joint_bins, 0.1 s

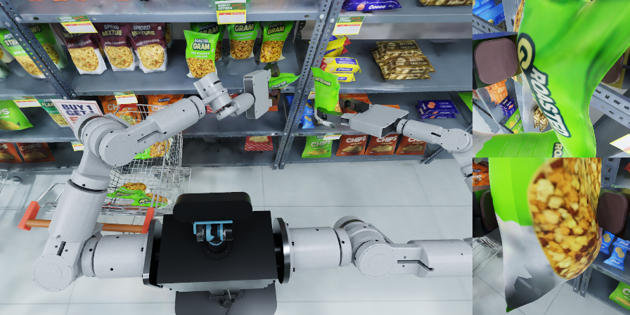R joints 43 -1 142 100 -54 42 -34, 570 -454 108, 72 50 -48, 50 -85 -14, 73. L joints 143 -115 -126 -48 50 -16 30, 700 -256 125, 74 -51 -45, 55 6 84, 18. Camera -146 -30 928, 51 -3 -86, -4 -100 1

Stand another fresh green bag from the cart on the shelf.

128 128 128 128 128 128 128 139 136 128 126 138 130 122 135 20
